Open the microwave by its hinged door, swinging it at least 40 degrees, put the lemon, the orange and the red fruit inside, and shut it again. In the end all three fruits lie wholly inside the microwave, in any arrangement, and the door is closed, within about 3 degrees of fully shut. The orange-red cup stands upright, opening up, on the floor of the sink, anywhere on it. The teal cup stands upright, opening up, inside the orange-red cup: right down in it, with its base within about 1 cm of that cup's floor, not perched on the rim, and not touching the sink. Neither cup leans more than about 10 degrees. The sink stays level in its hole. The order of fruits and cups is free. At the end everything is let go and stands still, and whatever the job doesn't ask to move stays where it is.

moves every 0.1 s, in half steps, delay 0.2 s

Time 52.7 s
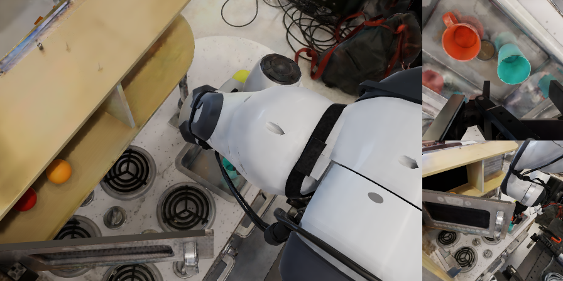C566 R513734345486599498512500401070e535584274

R496502501
R495502497
hold
hold
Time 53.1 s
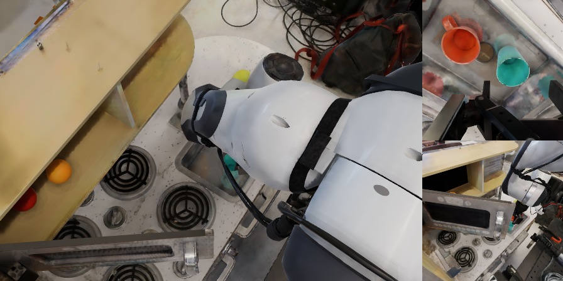C566 R514735346486599498512500401070e536583275

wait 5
R498518502
R496538501
R493548503
R493542503
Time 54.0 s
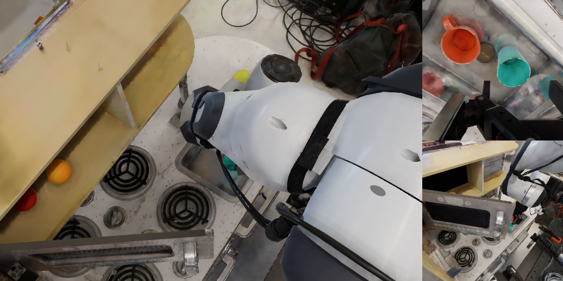C566 R514738346487599498512499401070e535586276

R491532502
R494532501
R496532501
R494528501
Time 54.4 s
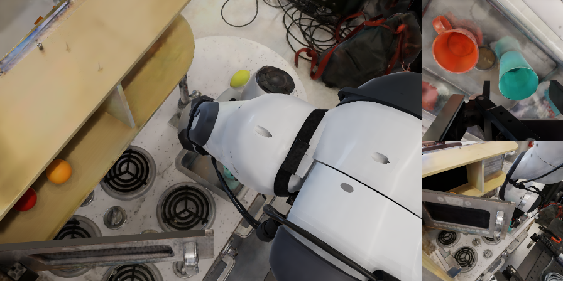C566 R513747346487599498512499401070e534592278

R496512501502500502460
R498502502502500502460
R500496500502500502460
R500496498500500500460
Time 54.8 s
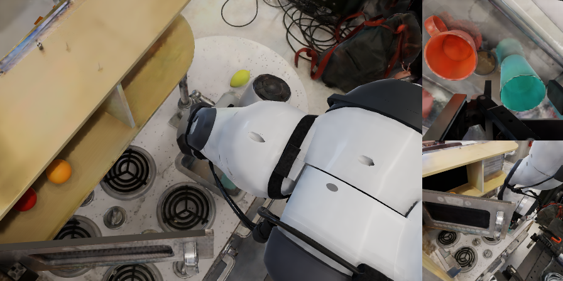C566 R512750346486599499512500401057e533596279

R500498498500500500460
R500498498500500500460
R500484500500500500460
R500470500
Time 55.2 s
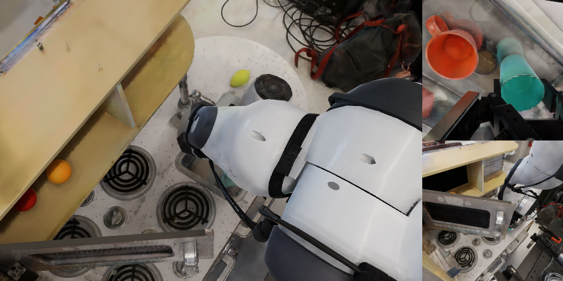C566 R512750346486599499512500401049e533595278

R500450500
R503444497
R503444497
R503446497
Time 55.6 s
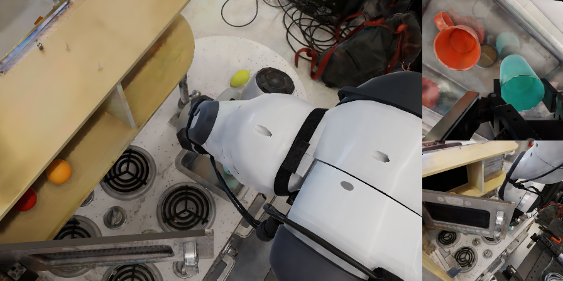C566 R512742346486599499512501401049e534589277

R502470498
R502490498
R502506498
R502504500
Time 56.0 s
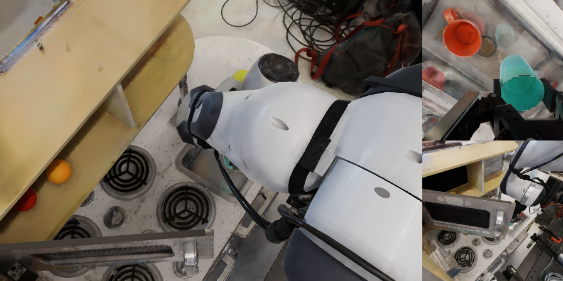C566 R512734346486599499512500401049e536583274

hold
hold
hold
hold
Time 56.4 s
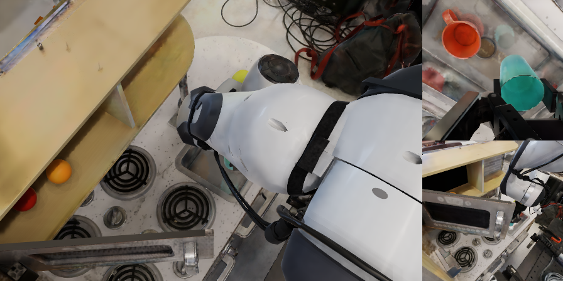C566 R512735346486599499512500401049e536584275

R505500522
R511500541
R515502563
R518502569
R514502558
R512506550
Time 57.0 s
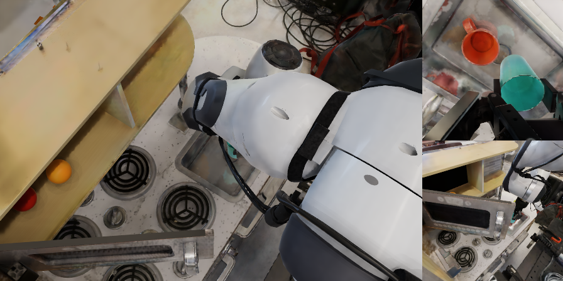C566 R515735357486599499512500401049e536587279

R510512547
R507530532
R503544513
R498548500
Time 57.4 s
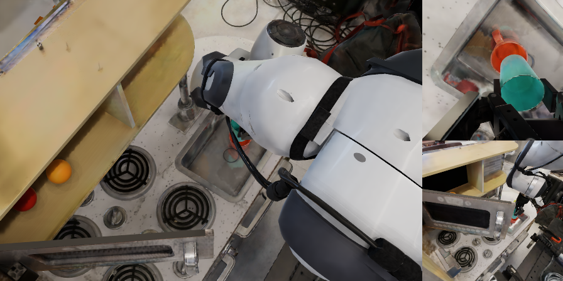C566 R518737366486599498511500401049e537592284

R496544501
R497538503
R499536504
R497522503
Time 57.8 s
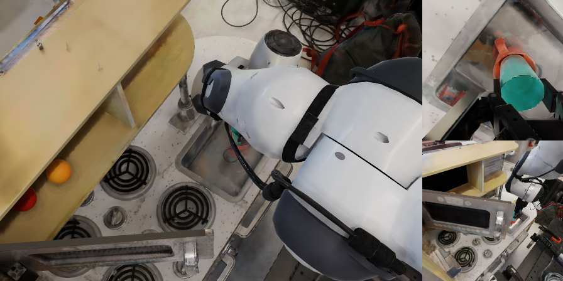C566 R518747366487599498512500401049e537599286

R497508503
R498498502500500502516
R500500500500500502516
R500482500500500500516
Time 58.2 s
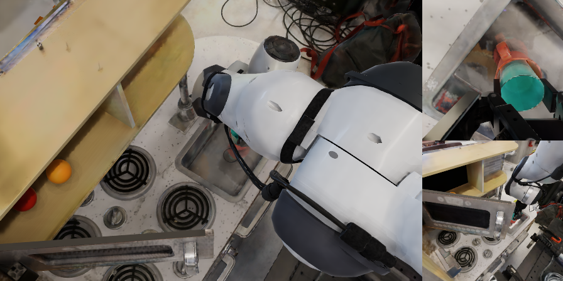C566 R517749366487599498512500401049e537602287

R498464500500500500510
R500436498
R503422497
R505450497
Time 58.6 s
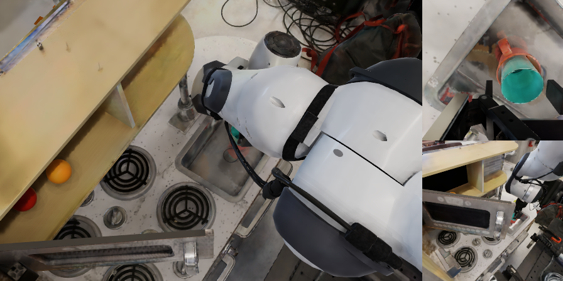C566 R517743367486599498512500401065e538598286

R503484495
R505510495
R500506498
R496498501
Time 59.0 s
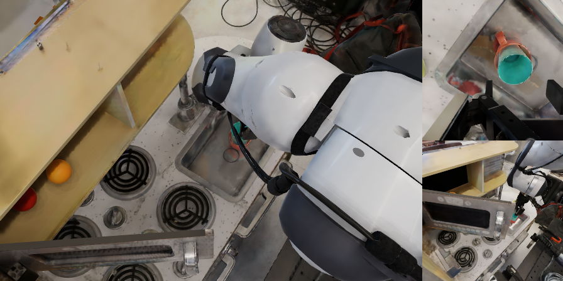C566 R518737366487599498512499401065e538592284

hold
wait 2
R504498511500500502500e503502505
R509494543501498506500e506516518
R516488587500496510500e513538536
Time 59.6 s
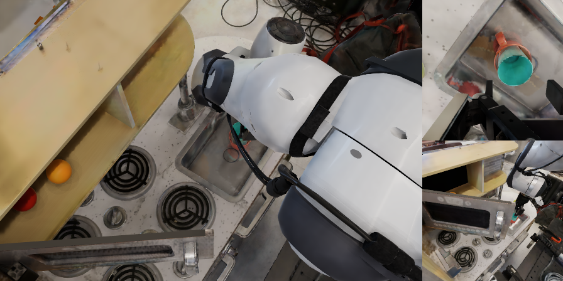C566 R517737366487599498511500401065e538594286

R523484620497492516500e521558552
R523478630496484518500e528572557
R520470623498478518500e535576557
R512468605499470516500e540578552
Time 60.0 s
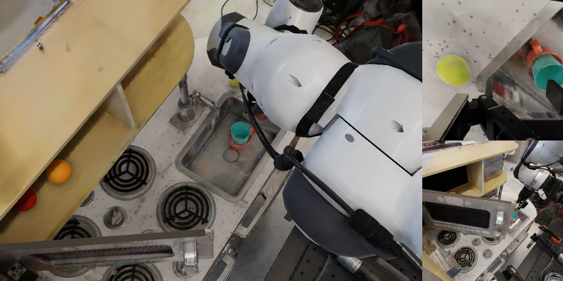C566 R522733388477597497517501401065e542601293

R504472577497464514500e543576548
R498480547494462511500e546572543
R496488520492464508500e542560534
R496496501490470506500e534548524
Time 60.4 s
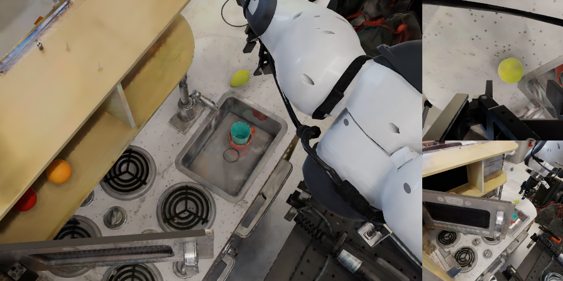C566 R524726404469594489540502408065e550614302

R497502495493482503500e522530513
R498502498498492502500e509514506
hold
hold
